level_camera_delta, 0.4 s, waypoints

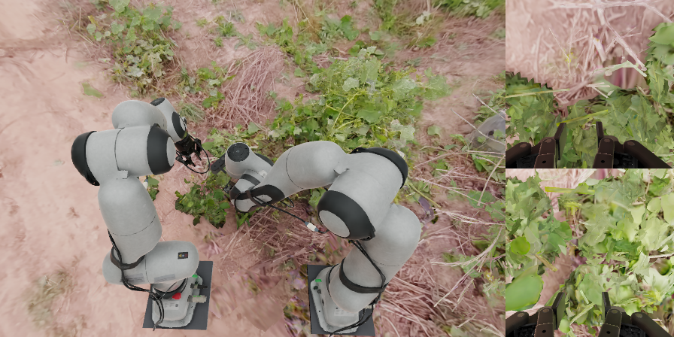R -42 1061 524, -4 99 16, 69 -9 72, 46. L -239 1099 668, 28 95 -14, 62 -7 78, 37. Camera 1277, 2 87 50, 100 -2 0

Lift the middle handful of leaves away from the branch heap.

R528534572487490499499 L552504544506484494501
